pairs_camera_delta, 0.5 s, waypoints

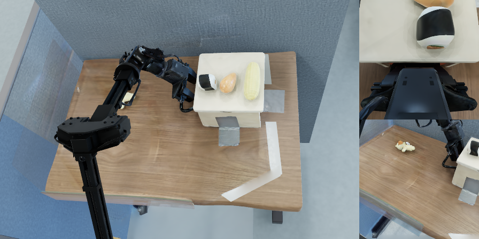R 31 -74 826, 76 38 53, -13 89 -44, 44. Camera 767, -21 -44 -87

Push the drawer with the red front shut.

position x=-51 y=-22 z=-23 rotation rx=+1.7 ry=-0.2 rz=-0.6 grip=+12
